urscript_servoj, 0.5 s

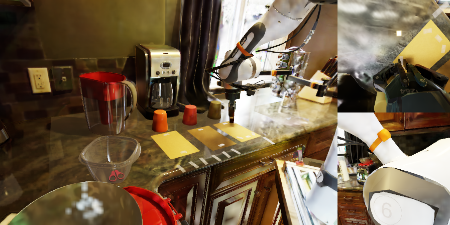R joints -19 11 -28 -133 0 140 -48, 326 -377 21, -13 0 -99, 0 100 0, 13. Camera 326 593 416, 31 -87 -37, -94 -35 4
servoj([-0.3247, 0.1974, -0.4931, -2.3285, 0.0071, 2.4498, -0.8338])
rq_move(216)

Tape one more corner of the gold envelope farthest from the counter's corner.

servoj([-0.3185, 0.1974, -0.4966, -2.3269, 0.0080, 2.4438, -0.8338])
rq_move(245)
